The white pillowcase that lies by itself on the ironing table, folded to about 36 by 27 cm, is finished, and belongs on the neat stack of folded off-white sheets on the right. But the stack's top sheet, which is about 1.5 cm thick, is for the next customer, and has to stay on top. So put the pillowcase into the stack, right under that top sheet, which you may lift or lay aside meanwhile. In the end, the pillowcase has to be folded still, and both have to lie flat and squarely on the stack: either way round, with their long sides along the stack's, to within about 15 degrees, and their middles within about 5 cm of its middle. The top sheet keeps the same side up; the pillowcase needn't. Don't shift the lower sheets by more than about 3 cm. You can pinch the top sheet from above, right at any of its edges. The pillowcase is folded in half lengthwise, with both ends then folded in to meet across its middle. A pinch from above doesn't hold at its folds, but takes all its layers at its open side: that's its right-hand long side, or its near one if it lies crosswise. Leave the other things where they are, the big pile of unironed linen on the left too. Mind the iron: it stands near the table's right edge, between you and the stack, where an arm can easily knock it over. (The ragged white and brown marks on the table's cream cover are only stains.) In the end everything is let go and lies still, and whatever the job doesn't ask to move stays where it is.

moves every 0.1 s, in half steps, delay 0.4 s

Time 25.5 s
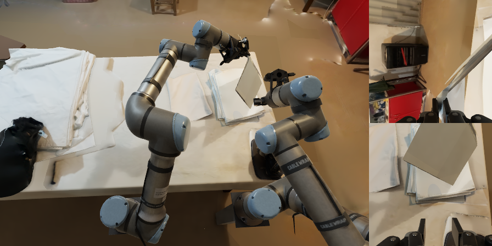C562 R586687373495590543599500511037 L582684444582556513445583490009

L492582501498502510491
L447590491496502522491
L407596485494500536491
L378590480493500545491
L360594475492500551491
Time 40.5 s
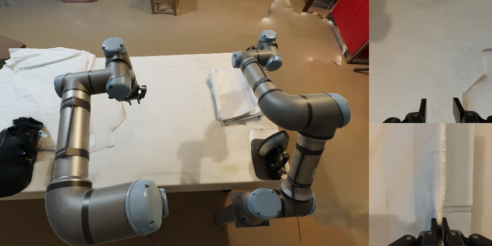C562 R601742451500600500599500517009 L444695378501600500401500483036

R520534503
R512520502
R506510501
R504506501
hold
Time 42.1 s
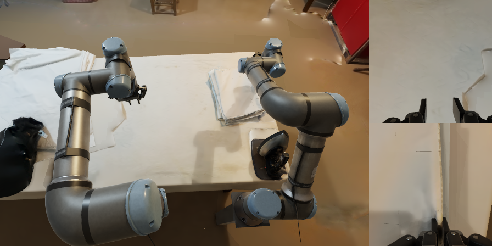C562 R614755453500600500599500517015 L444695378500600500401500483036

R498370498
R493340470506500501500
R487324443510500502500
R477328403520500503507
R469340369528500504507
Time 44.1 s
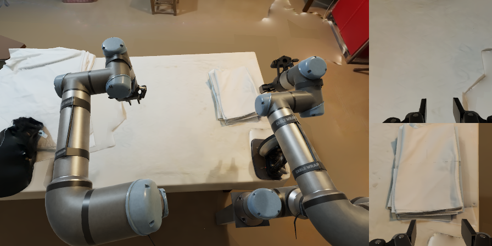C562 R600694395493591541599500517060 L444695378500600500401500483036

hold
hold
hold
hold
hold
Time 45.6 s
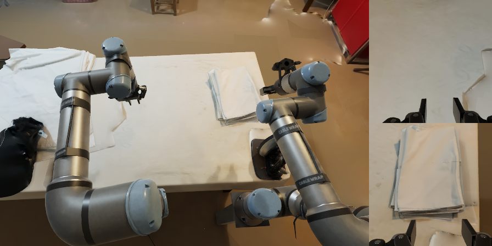C562 R599692391493590543599500517061 L444695378500600500401500483036

hold
hold
hold
hold
hold
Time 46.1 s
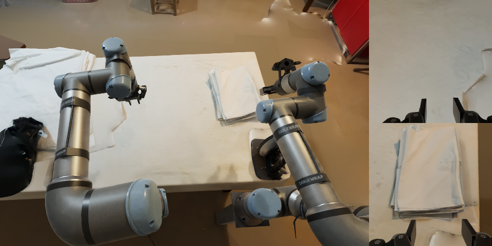C562 R599692391493590543599500517061 L444695378500600500401500483036

done
